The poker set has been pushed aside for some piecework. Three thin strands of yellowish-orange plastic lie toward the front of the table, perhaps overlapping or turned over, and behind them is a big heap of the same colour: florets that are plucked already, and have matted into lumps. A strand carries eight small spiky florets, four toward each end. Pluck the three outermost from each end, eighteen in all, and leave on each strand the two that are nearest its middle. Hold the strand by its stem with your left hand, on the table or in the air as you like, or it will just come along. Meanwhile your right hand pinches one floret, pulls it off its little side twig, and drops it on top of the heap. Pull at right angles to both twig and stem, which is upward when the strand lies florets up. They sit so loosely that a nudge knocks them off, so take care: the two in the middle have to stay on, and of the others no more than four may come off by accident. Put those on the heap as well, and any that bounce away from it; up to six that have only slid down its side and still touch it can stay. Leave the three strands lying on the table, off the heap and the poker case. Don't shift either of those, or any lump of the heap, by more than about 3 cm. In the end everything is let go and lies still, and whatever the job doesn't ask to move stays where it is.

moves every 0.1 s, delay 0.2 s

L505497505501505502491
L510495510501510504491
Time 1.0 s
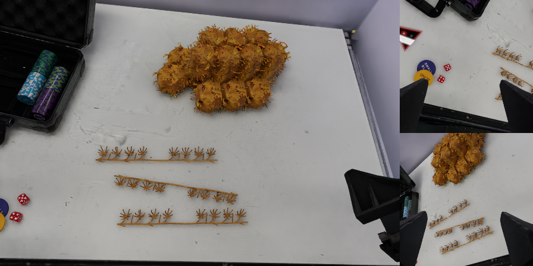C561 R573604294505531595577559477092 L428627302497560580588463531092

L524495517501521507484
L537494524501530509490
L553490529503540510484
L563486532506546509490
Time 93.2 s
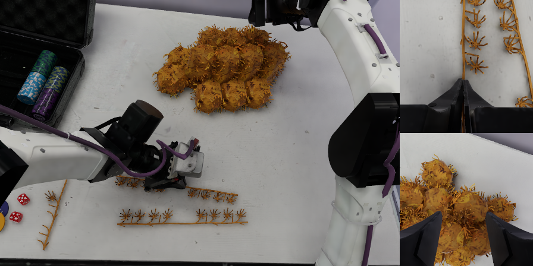C561 R553634407475564573595501532055 L516677317582556489488498401003

L500471504
L503465506503500497497
L506457508504501495497
L510451511506501493497
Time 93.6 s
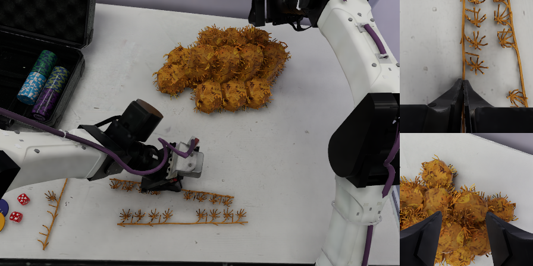C561 R553634407475564573595501532055 L513676314579560487489493401003

L512444518508498491497
L513441523510494490497
L506443526510483490497
L500445527510473490497
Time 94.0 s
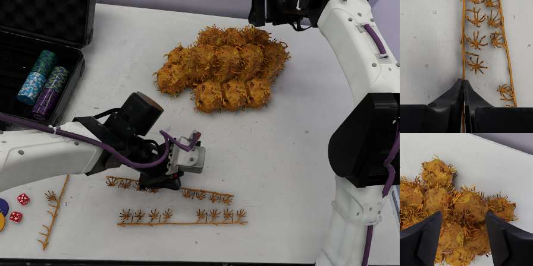C561 R553634407475564573595501532055 L513669315579561489491493401003

R501485495502500500500 L485457525508463491497
R502470490503499500500 L474470524507457492497
R507467476502503501500 L467479524506454492497
R513464462500507501500 L464481526507452491497
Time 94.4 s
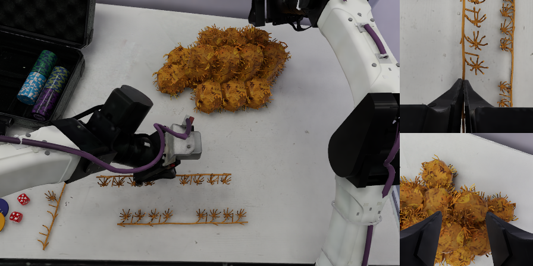C561 R553634407475564572595501532055 L506662317577562512518497402003

R497481444493512500500 L463478528509452490497
R479501434486515500500 L462474528511451490497
R458520427480518500500 L464472528512453489497
R444535421475518500500 L464473527512454489497
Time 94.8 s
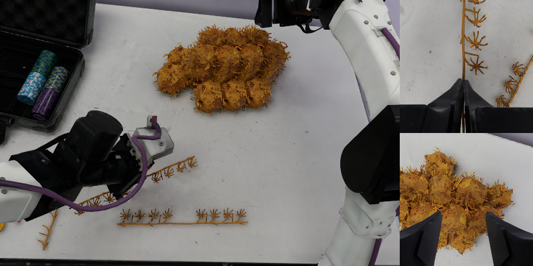C561 R554626395481565573597501524055 L490666318561566543558500419003

R441538422473520500500 L474480523512461488497
R445531425475523499500 L484485520513467487497
R446530433477524499500 L496494517512478488497
R443534440478524498500 L504498518512486488497
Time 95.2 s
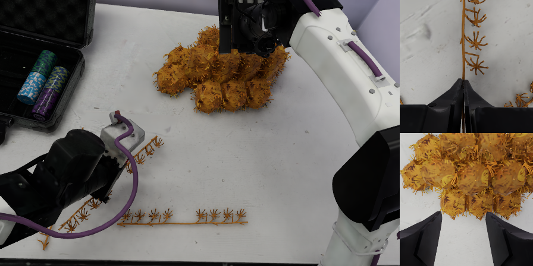C561 R530636374487580558599506514055 L479667320540565565583504445003

R442548449478522497500 L509501519511491488497
R443564452477520495500 L511504518510495489497
R454573455477518494500 L512500516509497489497
R462572459479516493500 L514496516510498489497
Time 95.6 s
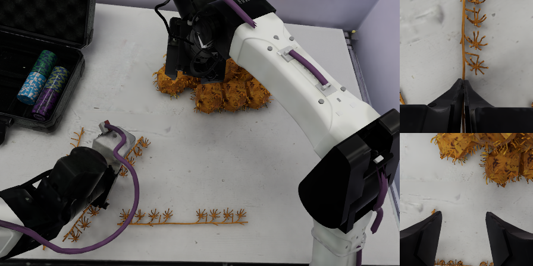C561 R507644360493589545600509498055 L476675320532565569588505454003

R477560471484514494500 L512496513508498490497
R487548481489512495500 L510496511507498491497
R498535485492509496500 L508495509506498492497
R504526487494506496500 L507495507505499493497
